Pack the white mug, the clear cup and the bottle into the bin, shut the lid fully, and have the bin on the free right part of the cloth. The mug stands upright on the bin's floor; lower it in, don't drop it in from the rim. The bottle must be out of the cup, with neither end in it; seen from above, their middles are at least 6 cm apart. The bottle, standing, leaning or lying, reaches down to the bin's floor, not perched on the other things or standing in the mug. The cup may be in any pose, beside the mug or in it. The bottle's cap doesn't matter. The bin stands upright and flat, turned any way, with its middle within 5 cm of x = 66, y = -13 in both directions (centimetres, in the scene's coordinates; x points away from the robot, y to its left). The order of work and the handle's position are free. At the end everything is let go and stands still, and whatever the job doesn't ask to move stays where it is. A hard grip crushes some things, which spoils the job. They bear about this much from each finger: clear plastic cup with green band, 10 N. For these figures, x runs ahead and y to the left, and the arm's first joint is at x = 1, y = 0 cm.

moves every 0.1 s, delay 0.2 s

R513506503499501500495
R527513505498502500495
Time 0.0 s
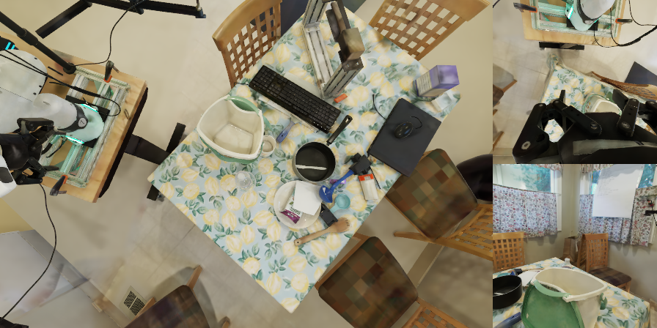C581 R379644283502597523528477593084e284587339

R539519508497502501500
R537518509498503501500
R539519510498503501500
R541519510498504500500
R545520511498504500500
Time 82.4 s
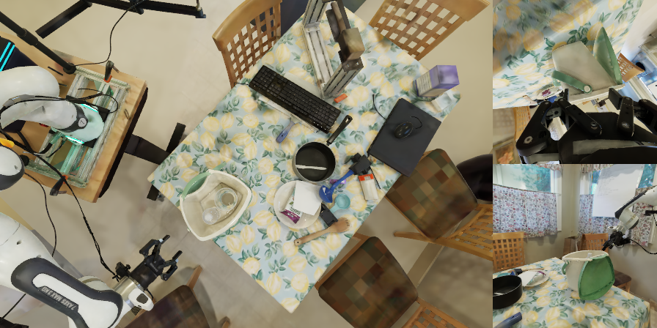C581 R432719212555556563455457578073e348620262

R494511533513505484500
R492513533514506483500
R493510529513506484500
R492512529513507483500
R493511527513508484500
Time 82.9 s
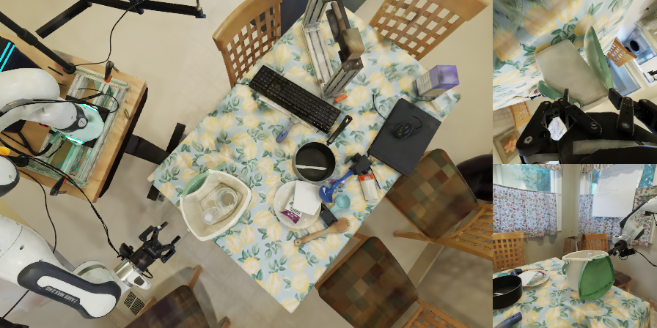C581 R428727224564537567454449572073e343623258

R494509525512508484500
R498503517508506487500
R499500513507506488500
R501497510506505489500
R502496509505505489500
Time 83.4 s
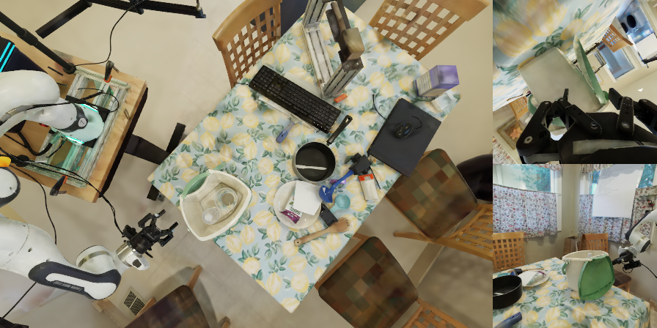C581 R423736235572518567452443567073e338630254

R502497508504505490500
R502496506503505490500
R502495504503505491500
R502494503503505491500
R503494502502504492500
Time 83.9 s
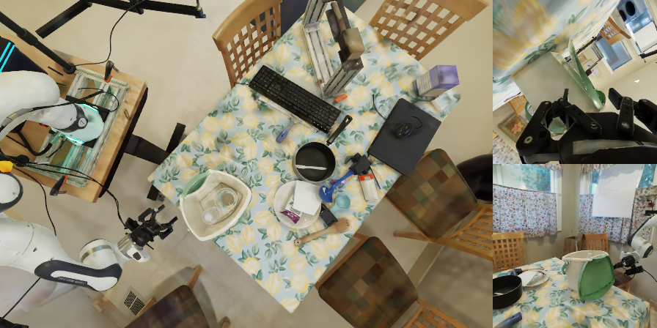C581 R421739240575509566451441564073e335634253

R503494502502504492500
R504493500501504492500
R505491499500504493500
R505490497500504493500
R505489496499504494500
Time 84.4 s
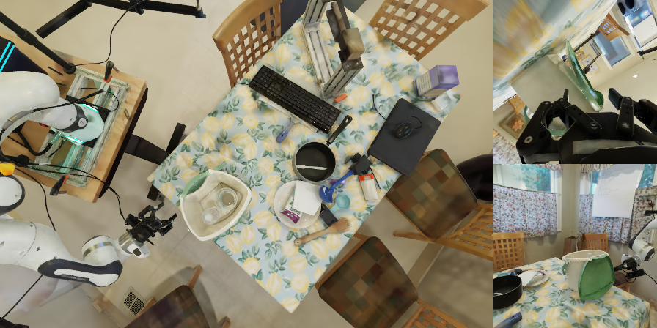C581 R420741242576504565450439562073e334637252

R506488495499503494500
R506488496499503494500
R504490497499503495500
R502494498499502497500
R500497499
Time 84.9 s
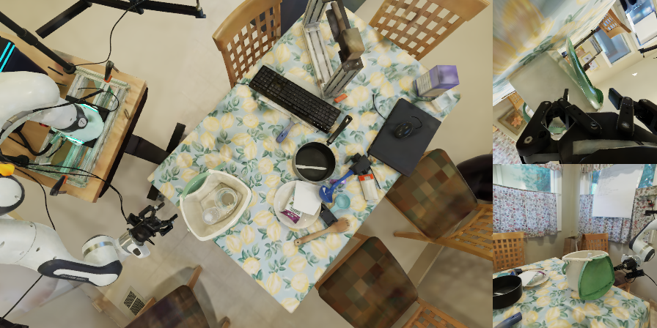C581 R421740242577501563449441563073e334637252

hold
hold
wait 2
R512499506500496501500
R524499510500492501500
R532500518500492501500
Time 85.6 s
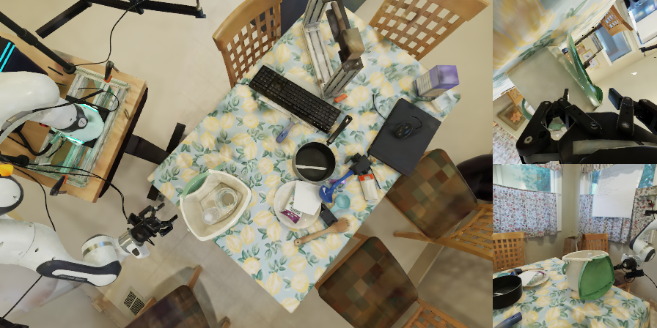C581 R422739241578499562449443564073e334637252

R535503522500493502500
R519506523507495509500
R502509520513498515500
R488508518517500520500
R480505517519501523500
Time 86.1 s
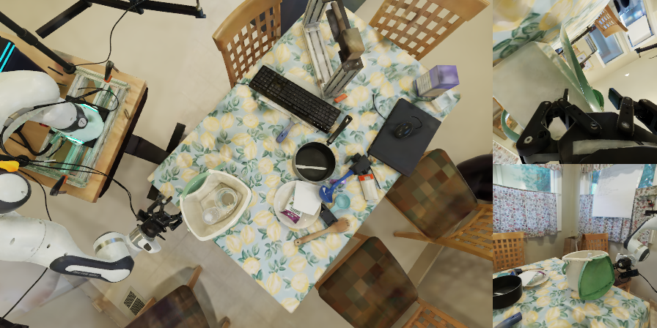C581 R431736249573497568444441558073e338637252

R477499517520501524494
R478494518521500525494
R479489518521500525492
R480485519521499525500
R480482518521499525495
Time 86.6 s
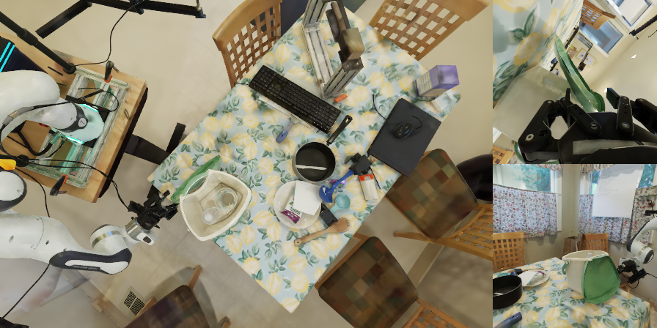C581 R425737256574497567457420543066e338634253

R481479518522499524500
R483476517522499524494
R484474516522499524500
R487471514522499524494
R489469512522499524500
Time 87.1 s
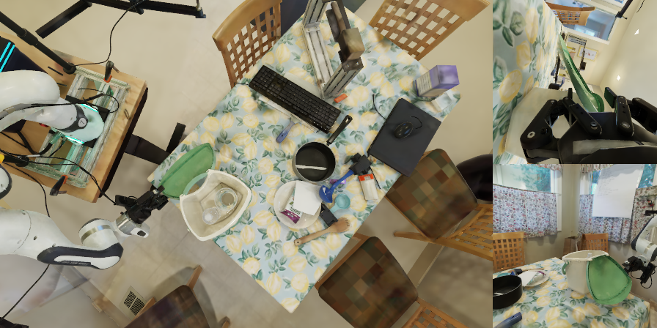C581 R418731263574498567482403516058e337623257

R491467510522499524495
R493466509522499523500
R495465506522499523495
R497464504522499523500
R500464502523499523493
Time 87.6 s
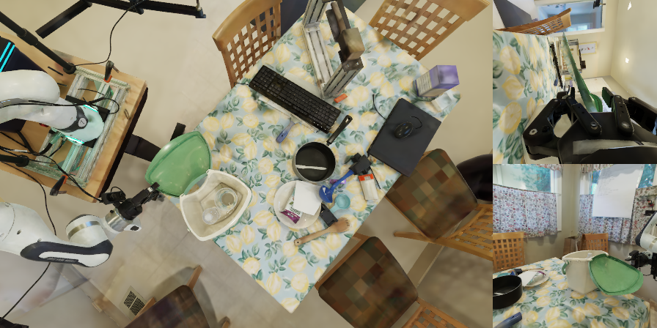C581 R414721267575498567507401489051e337613263

R502463500523499523500
R504464497523499523494
R506464495523499524500
R508465492523499524495
R510466490522499524500
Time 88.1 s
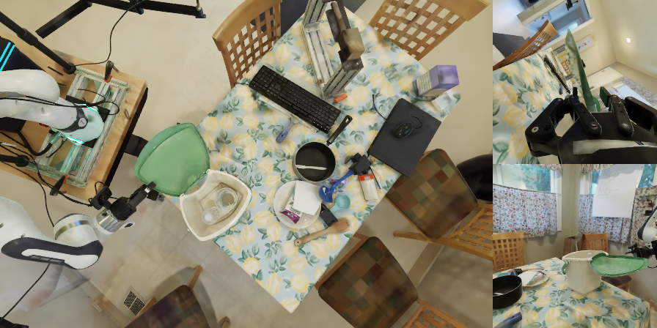C581 R413709268574498567531412464042e337604269

R512468488522499523495
R513469486523500523500
R515471483523500523494
R517473481523499523500
R519476479523499523500
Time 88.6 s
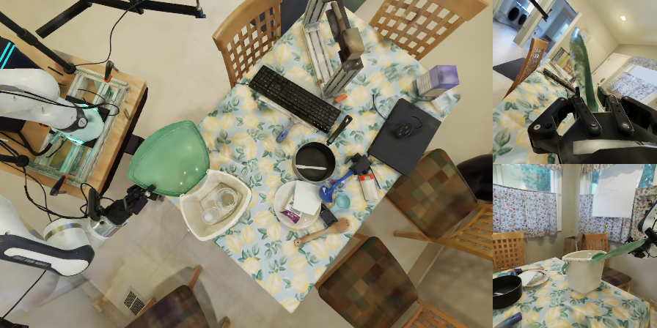C581 R416698265574499567550435443035e337598275

R521478477523499523500
R522481475523499523500
R523484473523499523500
R524487472523499523500
R525490471523499523500
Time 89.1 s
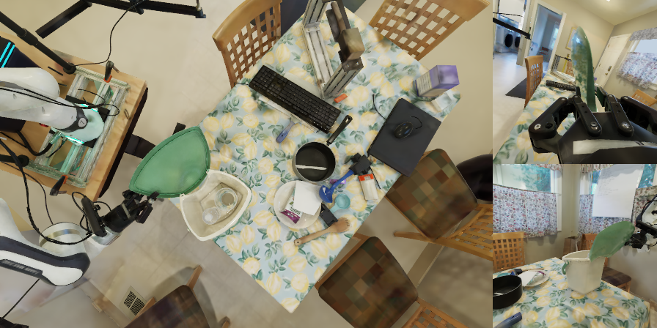C581 R422690260575499567563467429033e338596278

R525495470524499523500
R526499469524498523500
R526504469525498523500
R526508469525498523500
R526512469525498522500
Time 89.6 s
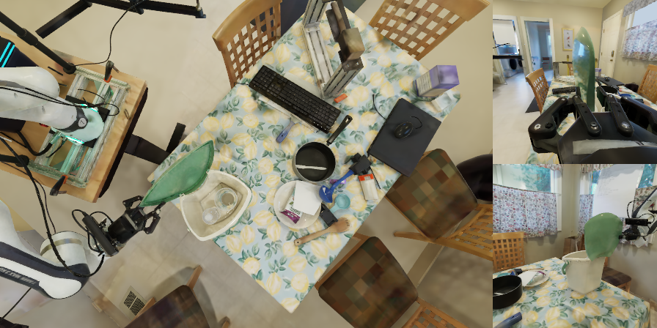C581 R429685252575500566566503425033e341598277

R526515469525499522500
R525518470525498522500
R524521471525498523500
R523524472524498523500
R523525473524498523500
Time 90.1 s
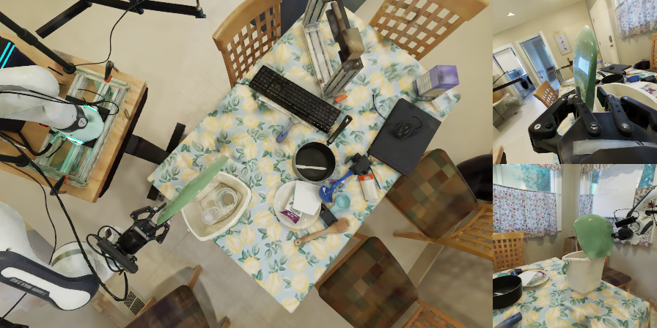C581 R437687243575500566561539431033e344604272

R522528475524498522500
R521530476524498522500
R519533478524498523500
R517534480524498523500
R515535482524498523500
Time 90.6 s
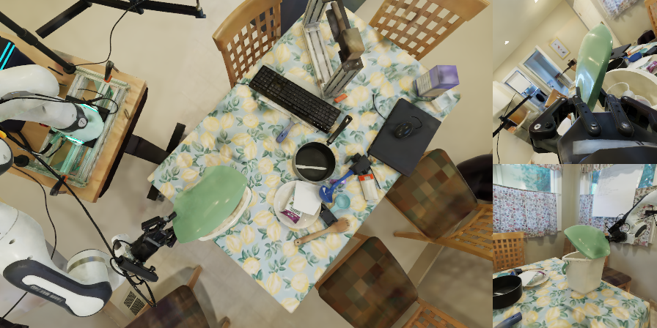C581 R443694236575500566548570446033e348612267

R514536484524498523500
R508529485518498517500
R503522486511498511500
R490514478506498507500
R480508471504497505500
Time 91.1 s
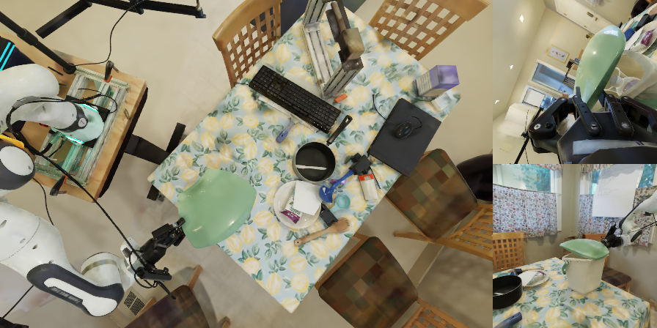C581 R446704232575500566530589466033e351622262

R476505470504497504500
R475505471503497504540
R477508476503497504540
R480510481502496504540
R484512486502495504540
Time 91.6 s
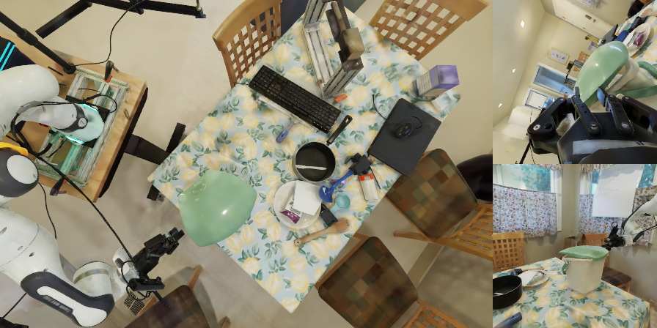C581 R439704223576499565528590468040e349626259

R487512489502495505531
R490512491503495505522
R491512492503495505513
R491512493502495505500
R491512493502496505500
